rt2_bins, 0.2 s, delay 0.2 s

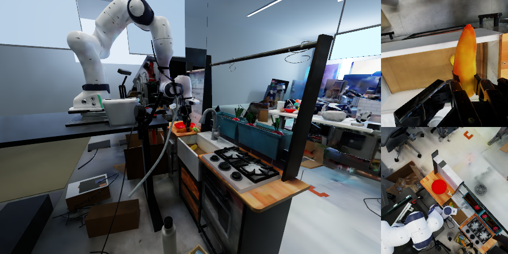R 499 -149 177, 7 0 -100, 11 99 0, 24. Camera 147 -1038 488, 37 88 -29, 92 -39 0

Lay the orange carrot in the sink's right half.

0 126 115 126 128 128 125 255
